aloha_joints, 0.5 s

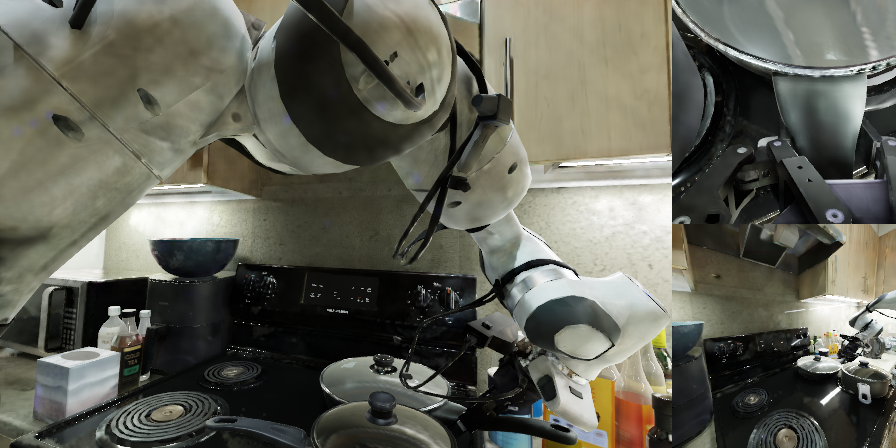R joints -49 42 13 -88 36 111 55, 602 -287 56, 27 64 -72, 93 -37 1, 50. Camera -24 -300 351, 92 38 7, 38 -93 2
[-0.860, 0.730, 0.224, -1.535, 0.635, 1.941, 0.958, 0.57]

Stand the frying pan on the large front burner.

[-0.880, 0.751, 0.255, -1.465, 0.659, 1.857, 0.990, 0.11]
